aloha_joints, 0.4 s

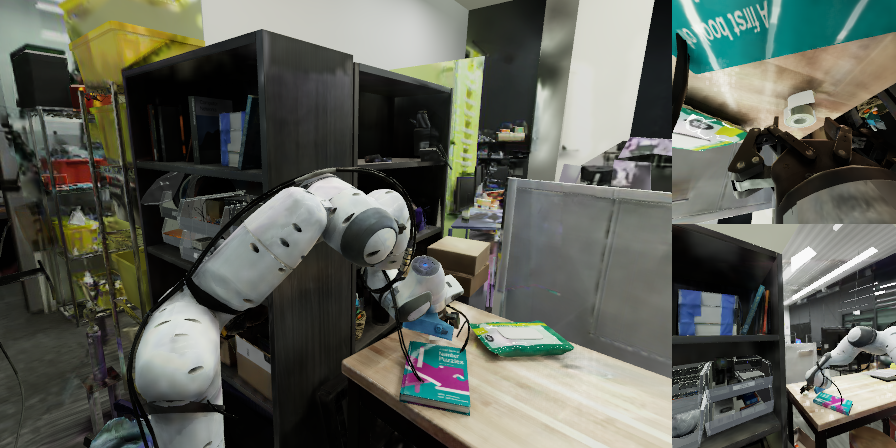R joints -49 44 27 -106 5 182 -35, 710 -297 6, 61 -4 -79, 9 100 2, 82. Camera -369 -431 580, 89 40 -23, 41 -91 0
[-0.852, 0.770, 0.476, -1.854, 0.081, 3.178, -0.610, 0.92]

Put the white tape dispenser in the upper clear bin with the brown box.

[-0.810, 0.803, 0.437, -1.809, 0.076, 3.182, -0.611, 0.93]
